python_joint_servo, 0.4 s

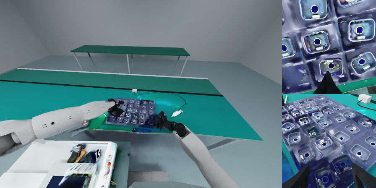R joints 8 -28 20 116 -15 -29 22, 490 -55 101, 62 68 -40, 74 -67 -1, 59. L joints 67 62 -93 -106 116 51 -42, 535 257 80, 18 -6 -98, -35 -94 -1, 0. Torso joints -301. Base. Camera 158 59 716, 72 0 -70, 0 -100 0
right.servo_j([0.145, -0.490, 0.349, 2.023, -0.257, -0.508, 0.375])
right.gripper.move(0.059)
left.servo_j([1.178, 1.081, -1.617, -1.851, 2.029, 0.888, -0.738])
left.gripper.move(0.000)
torso.move(-0.301)
base.move(0.000, 0.000, 0.000)

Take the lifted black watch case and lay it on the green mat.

right.servo_j([0.145, -0.491, 0.350, 2.022, -0.259, -0.508, 0.376])
right.gripper.move(0.061)
left.servo_j([1.169, 1.095, -1.621, -1.849, 2.027, 0.882, -0.723])
left.gripper.move(0.014)
